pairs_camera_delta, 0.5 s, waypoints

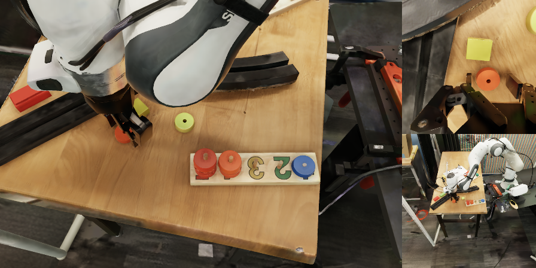R -133 -6 599, 0 46 89, 75 59 -30, 53. Camera 544, 0 -46 -89

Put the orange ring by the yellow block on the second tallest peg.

position x=+0 y=+0 z=-1 rotation rx=-0.2 ry=+0.2 rz=+0.1 grip=-33
